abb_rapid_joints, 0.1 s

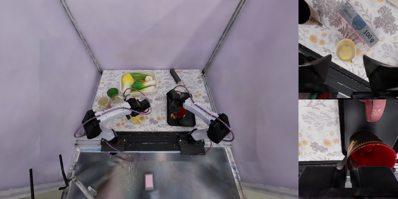R joints 36 78 59 -58 9 38, 203 -162 123, 29 2 -96, -5 -100 -3, 6. L joints -57 83 64 -72 -34 -90, 189 144 138, 48 30 -82, 55 -84 1, 86. Camera -181 11 972, 51 1 -86, 1 -100 -1
T_ROB_R: MoveAbsJ [35.8,77.9,59.0,-57.7,8.7,38.3], vmax, fine, tool0;
T_ROB_R: g_MoveTo 5.8;
T_ROB_L: MoveAbsJ [-56.7,82.6,64.3,-71.6,-34.5,-89.8], vmax, fine, tool0;
T_ROB_L: g_MoveTo 86.4;

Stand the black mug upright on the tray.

T_ROB_R: MoveAbsJ [35.8,77.9,59.0,-57.7,8.7,38.5], vmax, fine, tool0;
T_ROB_R: g_MoveTo 0.0;
T_ROB_L: MoveAbsJ [-56.4,82.4,63.8,-71.7,-33.9,-89.8], vmax, fine, tool0;
T_ROB_L: g_MoveTo 87.2;
